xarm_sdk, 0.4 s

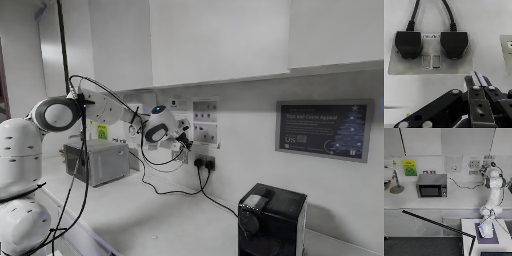R -70 -740 290, 4 -71 -71, 100 5 1, 0. Camera -759 83 554, 63 -77 -13, -78 -63 -1
arm.set_servo_cartesian([-70.1, -739.6, 290.2, 179.1, 45.0, 92.2])
arm.set_gripper_position(1)

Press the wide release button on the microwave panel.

arm.set_servo_cartesian([76.7, -691.8, 269.7, 177.0, 40.1, 94.8])
arm.set_gripper_position(0)
